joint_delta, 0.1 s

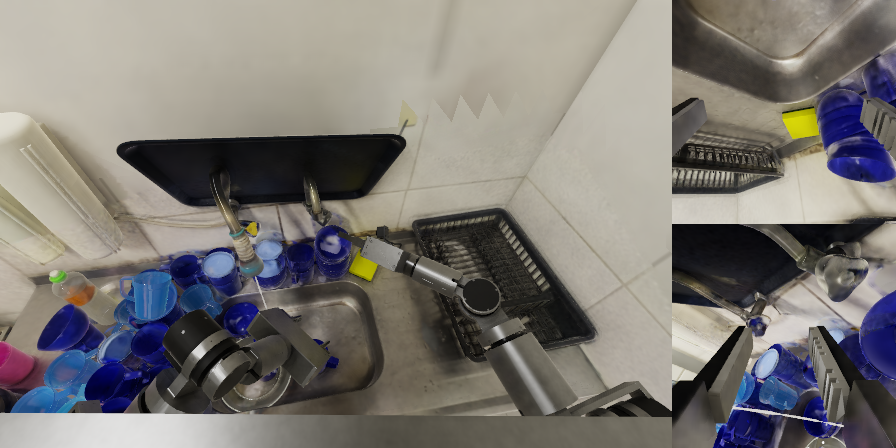R joints 121 -90 -112 -68 79 37 -16, 496 -27 407, 58 80 -14, 44 -45 -78, 28. L joints -90 -100 -45 109 15 -81 1, 331 51 273, 51 -30 -81, 63 77 12, 78. Torso joints 152. Base. Camera 81 -2 923, 66 0 -75, 1 -100 0

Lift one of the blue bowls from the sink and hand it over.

R491496536435368557685496 L500500500500500500500501 B500500500
